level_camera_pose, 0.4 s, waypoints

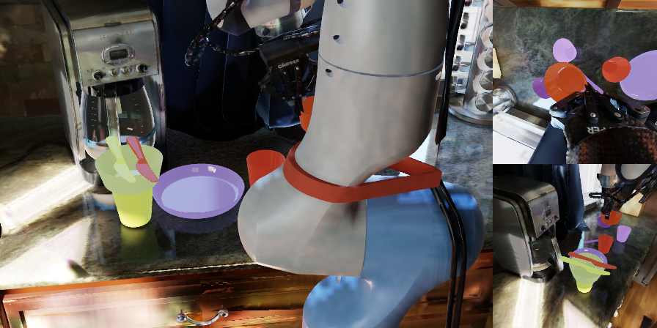R 102 469 1032, 25 97 6, -94 26 -24, 2. Camera 639, 0 50 87, 100 0 0
R526617508525597506406526476002

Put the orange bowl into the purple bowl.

R561629538526596508407527475000
